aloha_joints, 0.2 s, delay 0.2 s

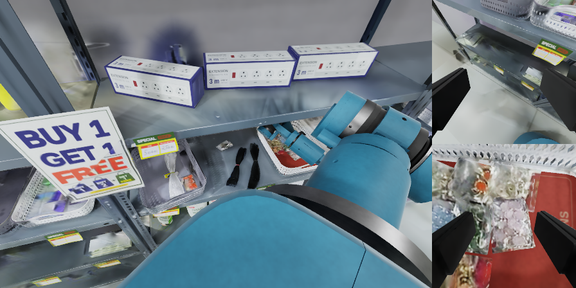R joints 100 -64 92 92 -9 -113 -76, 195 -802 57, -23 -51 -83, -90 43 -2, 60. L joints -98 -63 166 -123 36 87 -76, 487 300 117, 78 0 -62, 0 -100 0, 72. Torso joints 414. Base. Head -49 46. Camera 40 -44 772, 46 -52 -72, -75 -66 0
[-1.714, -1.092, 2.891, -2.153, 0.621, 1.510, -1.334, 1.00, 1.743, -1.119, 1.614, 1.610, -0.154, -1.979, -1.334, 0.83, 0.414, 0.000, 0.000, 0.000, -0.855, 0.798]

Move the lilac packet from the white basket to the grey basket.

[-1.714, -1.092, 2.891, -2.153, 0.621, 1.510, -1.334, 1.00, 1.731, -1.122, 1.618, 1.622, -0.156, -1.982, -1.334, 0.83, 0.414, 0.000, 0.000, 0.000, -0.852, 0.798]
